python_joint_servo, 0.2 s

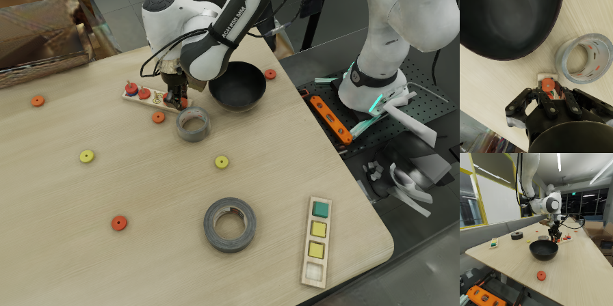R joints 1 21 -15 -124 9 145 18, 549 -147 27, 0 0 -100, 63 78 0, 36. Camera 627 436 795, -17 -43 -89, -93 38 0
arm.servo_j([0.010, 0.369, -0.270, -2.162, 0.153, 2.539, 0.312])
arm.gripper.move(0.036)

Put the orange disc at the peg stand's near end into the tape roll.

arm.servo_j([0.022, 0.322, -0.282, -2.172, 0.129, 2.503, 0.330])
arm.gripper.move(0.000)
